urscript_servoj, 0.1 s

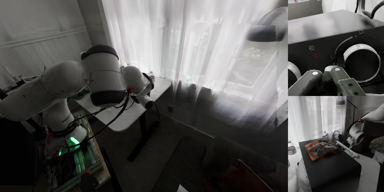R joints 127 -64 -132 -120 55 137 127, 528 205 69, 13 98 -18, -21 -15 -97, 42. Camera 154 -578 657, 42 66 -62, 81 -58 -7
servoj([2.2245, -1.1137, -2.3008, -2.0920, 0.9660, 2.3831, 2.2244])
rq_move(132)

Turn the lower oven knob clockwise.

servoj([2.2236, -1.1179, -2.3021, -2.0881, 0.9660, 2.3751, 2.2195])
rq_move(81)
